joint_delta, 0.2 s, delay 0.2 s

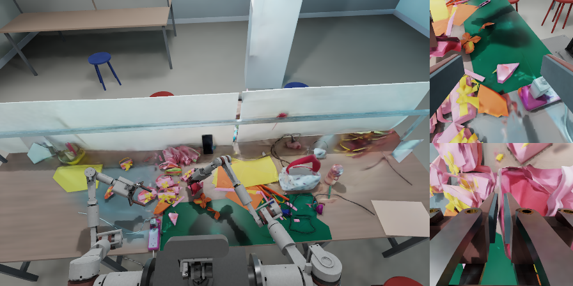R joints 153 -102 -115 -44 45 83 13, 601 107 92, 11 56 -82, 32 -80 -51, 6. L joints -118 -73 83 -93 -84 123 72, 460 317 189, -22 -82 -52, -96 28 -3, 77. Camera -116 -50 1306, 65 -1 -76, -4 -100 -2

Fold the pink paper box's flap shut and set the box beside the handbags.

R497497499523495474498497 L500500500500500500500501
